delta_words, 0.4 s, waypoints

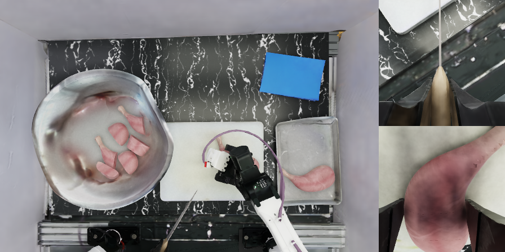R 162 823 -160, -28 96 10, 34 0 94, 78. L -93 747 -428, 42 64 65, 84 0 -54, 20. Camera 852, -1 100 -2, 100 1 0

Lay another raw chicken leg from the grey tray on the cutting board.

R left 8 up 4 away 1 ccw 1 tipleft 2 close 40 L right 0 tipaway 0 close 20
